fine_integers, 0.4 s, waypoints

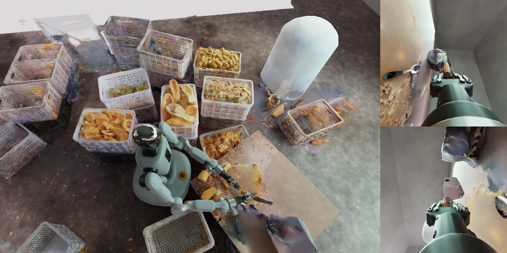R 814 -153 198, 90 44 -7, -3 -9 -100, 29. L 685 -123 204, 78 -63 4, 2 9 100, 41. Camera 320 -502 1829, -5 49 -87, 99 11 0
81407,-15266,19816,-14838,8644,-8931,2868,68497,-12332,20423,13839,7283,6460,4106

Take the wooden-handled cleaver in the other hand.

71212,-23788,17392,-14337,7822,-11901,0,68537,-12223,20324,13854,7328,6472,4236
